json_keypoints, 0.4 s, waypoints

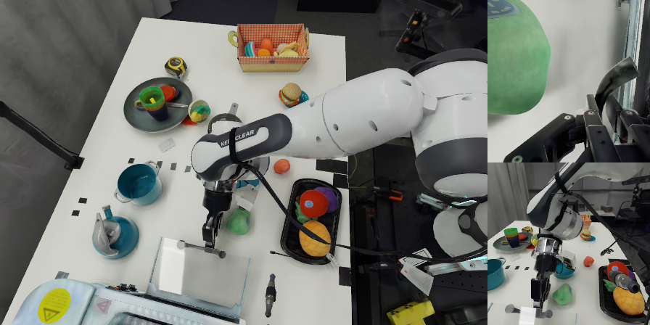R 674 142 54, 4 81 -59, 7 59 81, 17. Camera 563 245 832, 7 -43 -90, -99 -16 0
{"arm": {"points": [669.2, 44.7, 125.0, 672.4, 130.7, 39.4, 674.9, 152.3, 69.1]}}

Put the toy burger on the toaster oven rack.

{"arm": {"points": [664.5, -7.1, 204.2, 669.8, 73.1, 106.1, 672.8, 116.2, 175.8]}}
